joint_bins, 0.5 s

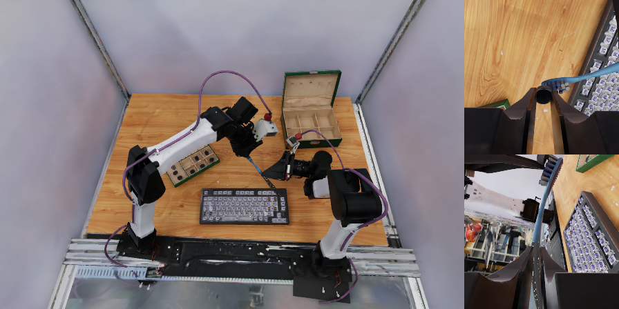R joints 8 104 32 77 -78 75, 265 -91 149, 6 100 1, 32 -1 -95, 9. L joints -43 112 109 -57 12 22, 328 -20 173, 21 -47 -86, -92 -39 -1, 15. Camera -146 -47 954, 50 9 -86, 13 -99 -3

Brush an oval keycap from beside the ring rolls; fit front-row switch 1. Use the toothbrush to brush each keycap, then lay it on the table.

128 128 128 129 126 128 0 128 128 128 128 128 67 0
